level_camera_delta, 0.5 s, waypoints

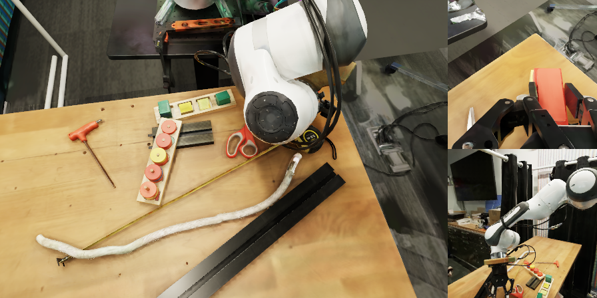R 201 537 408, 40 67 63, 84 0 -54, 31. Camera 642, 1 89 45, 100 -1 0

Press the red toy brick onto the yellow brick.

R500503497501501501469
